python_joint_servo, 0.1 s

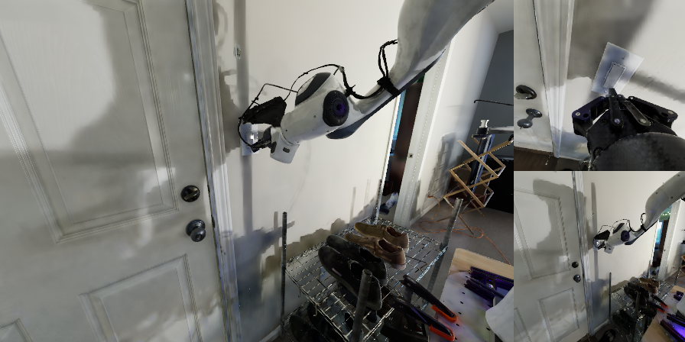R joints 28 -1 -7 -126 -122 151 -65, 652 202 404, 95 -8 -30, 3 -94 33, 0. Camera 142 553 476, 79 -55 -26, -57 -82 -4
arm.servo_j([0.481, -0.023, -0.114, -2.205, -2.134, 2.633, -1.138])
arm.gripper.move(0.000)

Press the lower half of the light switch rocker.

arm.servo_j([0.474, 0.030, -0.119, -2.146, -2.138, 2.657, -1.138])
